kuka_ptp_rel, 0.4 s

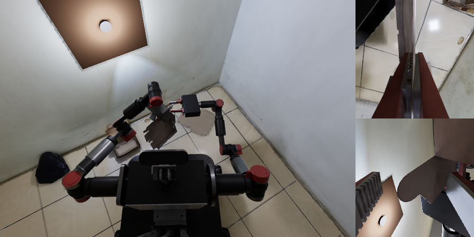R joints 145 -94 -87 -46 90 94 109, 459 -15 551, -11 99 7, -98 -12 14, 56. L joints -161 -118 135 -74 -49 132 145, 383 57 546, -1 0 -100, 69 72 0, 1. Camera -129 -40 1490, 48 -1 -88, -2 -100 0

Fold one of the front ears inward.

R: PTP_REL {A1 -1.63, A2 -0.63, A3 -0.12, A4 -3.15, A5 -0.28, A6 -0.86, A7 1.30}
R: GRIP(4.5)
L: PTP_REL {A1 0.39, A2 -0.67, A3 -0.85, A4 0.01, A5 1.43, A6 0.77, A7 -0.26}
L: GRIP(0.0)
